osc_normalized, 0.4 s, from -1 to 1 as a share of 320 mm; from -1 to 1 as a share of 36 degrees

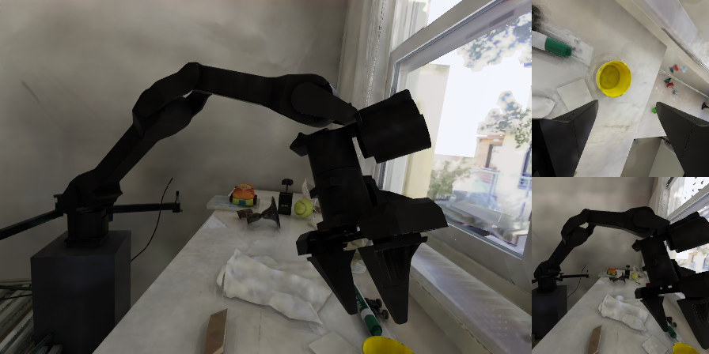R 398 -412 88, 10 -49 -86, 3 -87 50, 69. Camera 217 -619 248, 27 95 -14, 96 -26 8

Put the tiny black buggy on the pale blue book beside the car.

[0.196, 0.202, -0.075, 0.559, -0.501, -0.201, -0.63]
